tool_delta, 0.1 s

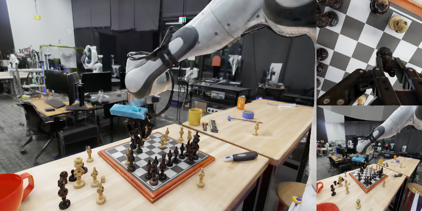R -66 324 651, 3 100 0, -91 3 41, 21. Camera 419, 1 25 97, 100 -4 0

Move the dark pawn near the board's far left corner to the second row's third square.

R509452498498502497479
